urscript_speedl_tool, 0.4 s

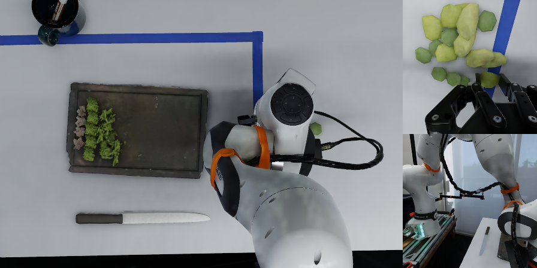R 150 1087 105, 1 100 2, -99 1 -16, 38. Camera 1117, 0 100 7, 100 0 0

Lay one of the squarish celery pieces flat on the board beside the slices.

speedl(in_tool([-0.010, 0.073, -0.027, -0.02, 0.01, 0.08]), a=5)
rq_move(255)
